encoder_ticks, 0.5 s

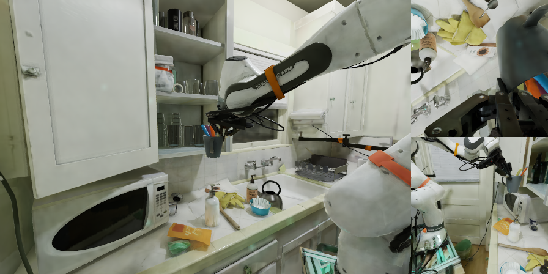R joints -41 -37 15 -142 -16 136 64, 421 -243 444, 29 -53 -79, 95 22 20, 8. Camera 207 454 516, 39 -91 -9, -92 -39 -1
1587,1621,2224,430,1865,3600,2772,8

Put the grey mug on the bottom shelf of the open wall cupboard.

1583,1749,2306,603,1863,3526,2807,0
